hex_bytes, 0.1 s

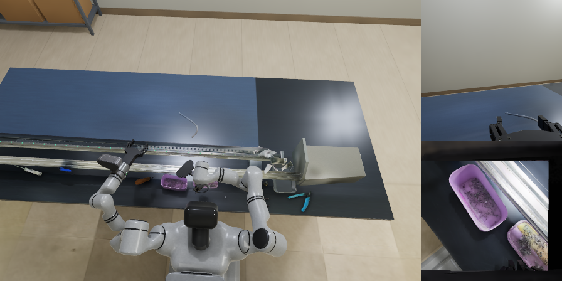R -52 1259 382, -5 99 8, 68 -3 73, 9. L -345 1056 540, 28 27 92, 96 -2 -29, 66. Camera 1325, 0 88 47, 100 0 0

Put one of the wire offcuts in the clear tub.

75085680281B7DB6EDDC8800800800800800800000
